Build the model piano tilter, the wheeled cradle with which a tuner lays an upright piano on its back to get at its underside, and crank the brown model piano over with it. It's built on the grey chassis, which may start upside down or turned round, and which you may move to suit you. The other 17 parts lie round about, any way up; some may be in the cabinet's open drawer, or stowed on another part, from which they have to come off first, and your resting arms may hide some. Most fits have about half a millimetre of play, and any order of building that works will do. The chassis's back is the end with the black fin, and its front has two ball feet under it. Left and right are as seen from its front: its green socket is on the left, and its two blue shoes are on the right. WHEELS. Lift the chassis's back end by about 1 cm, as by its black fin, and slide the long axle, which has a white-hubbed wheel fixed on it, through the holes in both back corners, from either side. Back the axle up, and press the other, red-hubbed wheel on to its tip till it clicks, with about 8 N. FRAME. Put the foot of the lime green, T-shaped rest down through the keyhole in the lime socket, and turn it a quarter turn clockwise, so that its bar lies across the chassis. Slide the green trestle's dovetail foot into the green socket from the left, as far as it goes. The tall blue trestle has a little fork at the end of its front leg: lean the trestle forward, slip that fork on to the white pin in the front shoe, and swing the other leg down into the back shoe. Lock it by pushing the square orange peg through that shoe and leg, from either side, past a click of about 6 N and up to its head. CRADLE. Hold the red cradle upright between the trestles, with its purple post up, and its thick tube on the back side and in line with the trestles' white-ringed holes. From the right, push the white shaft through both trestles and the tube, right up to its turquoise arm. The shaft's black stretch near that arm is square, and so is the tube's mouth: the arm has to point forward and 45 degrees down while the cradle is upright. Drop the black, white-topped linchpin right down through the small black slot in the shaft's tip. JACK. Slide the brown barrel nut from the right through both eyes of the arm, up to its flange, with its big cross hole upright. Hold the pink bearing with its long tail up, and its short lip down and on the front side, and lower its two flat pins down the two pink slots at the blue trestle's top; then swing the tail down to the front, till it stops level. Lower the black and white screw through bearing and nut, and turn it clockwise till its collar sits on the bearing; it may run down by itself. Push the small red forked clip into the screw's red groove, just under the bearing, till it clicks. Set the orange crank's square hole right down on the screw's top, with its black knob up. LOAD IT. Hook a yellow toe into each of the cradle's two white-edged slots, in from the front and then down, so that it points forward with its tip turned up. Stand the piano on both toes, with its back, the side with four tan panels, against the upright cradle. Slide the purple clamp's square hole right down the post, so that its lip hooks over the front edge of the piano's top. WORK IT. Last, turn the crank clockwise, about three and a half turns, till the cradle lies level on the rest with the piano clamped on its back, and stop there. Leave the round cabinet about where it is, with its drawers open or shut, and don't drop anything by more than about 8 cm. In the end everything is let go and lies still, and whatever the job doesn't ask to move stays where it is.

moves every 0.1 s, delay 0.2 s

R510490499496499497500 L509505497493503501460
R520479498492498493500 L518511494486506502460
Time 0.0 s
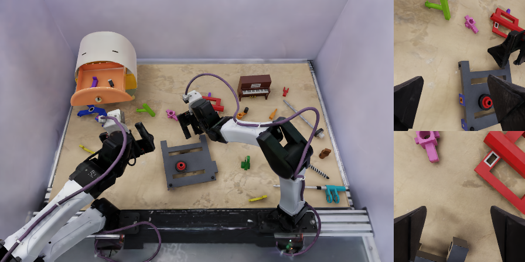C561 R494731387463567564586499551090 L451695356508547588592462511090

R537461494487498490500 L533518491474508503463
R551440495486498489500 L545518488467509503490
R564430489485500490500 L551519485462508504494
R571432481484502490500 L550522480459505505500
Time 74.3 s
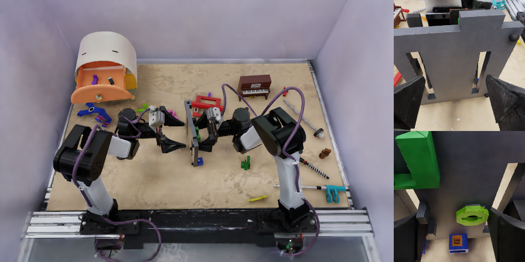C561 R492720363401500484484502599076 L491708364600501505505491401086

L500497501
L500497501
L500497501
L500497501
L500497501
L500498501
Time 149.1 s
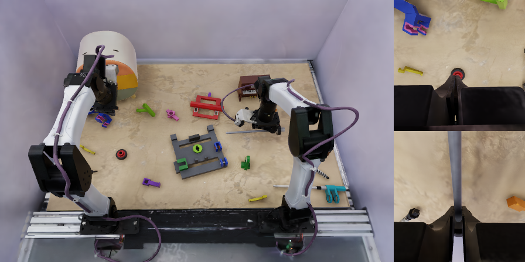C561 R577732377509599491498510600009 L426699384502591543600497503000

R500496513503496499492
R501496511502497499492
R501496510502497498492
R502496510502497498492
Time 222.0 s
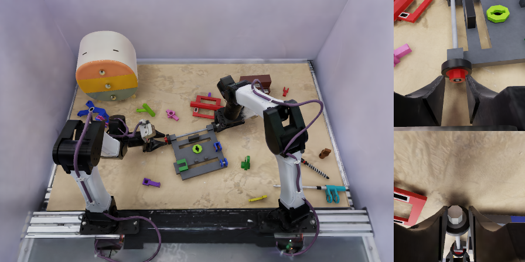C561 R520738391492600503529506404030 L471733373594522525524505403029

R501498504 L500501498
R501498504 L500501498
R500498503 L501501497
R499498503 L500501498
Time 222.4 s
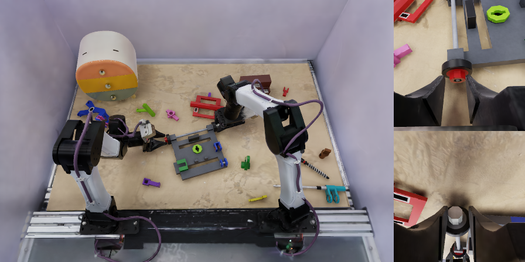C561 R521738391492600504529506404030 L471733373594522525524505403029

R499498503 L500500498
R499498502
R499498502
R499499501
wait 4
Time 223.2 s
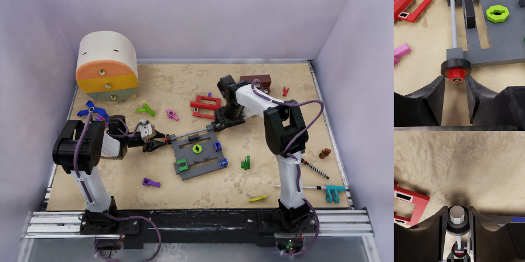C561 R521738392492600505529507404030 L471734372594522525524505403029

R505495501 L496496497
R510490502 L492491496
R518481503 L484482495499500501500
R524475502499498500500 L477475496500499503500
R533463495501491499500 L477461505497497513500
R537456486502484498500 L481450516494495524500
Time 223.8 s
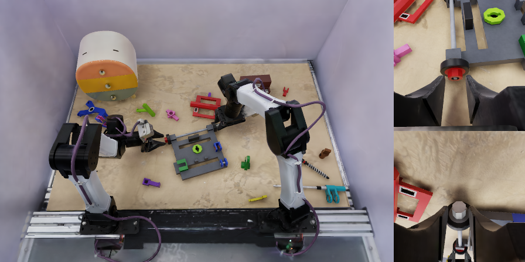C561 R522734393492599507529509405030 L469730371594523525525504403029

R540444473505473497500 L485451526491495535507
R541438464507466495500 L484464525487494544507
R541444460505464493500 L483493516482496549506
R539454460503465491500 L478512512480497553500
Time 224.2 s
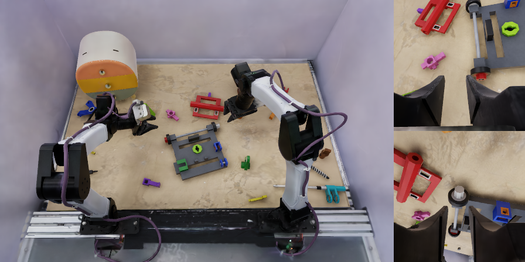C561 R530717392490598515541517411030 L464709381588537531527515405033

R533472466500470491500 L473528511481500555500
R527482473499475492500 L470531512483504556500
R518492484498483494500 L469532514487508556500
R512499491498490496500 L468530516490511555500
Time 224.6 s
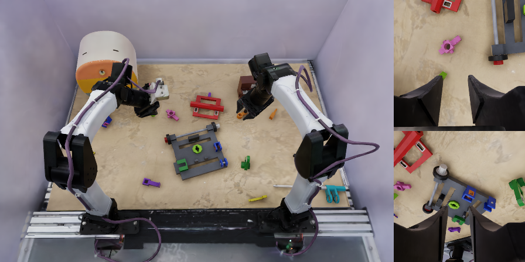C561 R539699381490597521566522429030 L464705390564573526521515403036

R508503496497495497500 L468531516492513553500
R506506498497497498500 L469530517493514551500
R506506499497498498500 L471526515494514545500
R505505501 L473522514495513540500
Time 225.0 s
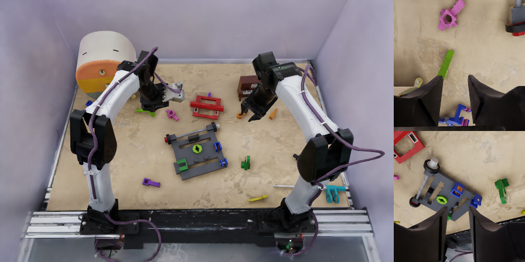C561 R541696378490598520574520436030 L460713397526595514504513401036

R504505501 L476517512496512535500
R503505502 L479514513497512531500
R502506501 L482512512498511527500
R500507501 L484511511498510524500
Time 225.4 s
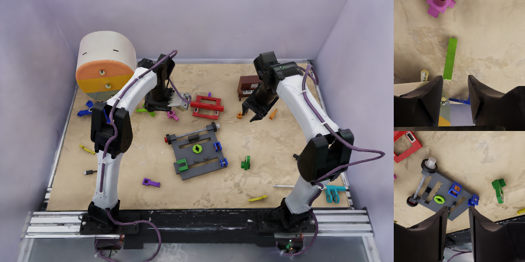C561 R542696377491598519575520437030 L456721401496600508489507401036

R500506501 L486509509498509521500
R499504501 L488506509498507518500
L491504506499506514500
L492502503499504511500
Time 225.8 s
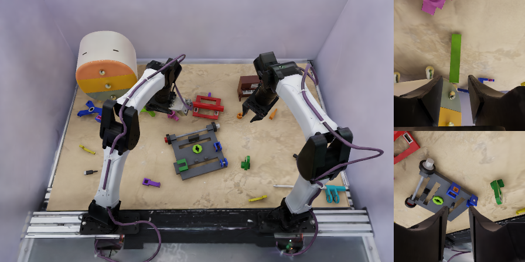C561 R543698378491598518575518437030 L454725404480598508481504402036

L493501501499504509500
L493501501499503508500
L494501501498503507500
L494501500498503507500
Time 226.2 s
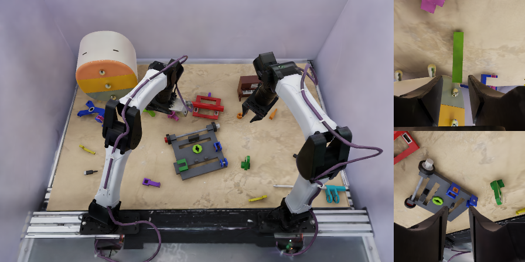C561 R543698378492598517575518437030 L453725405476597509479503402036

L495502500498503506500
L497502500499502505500
hold
hold
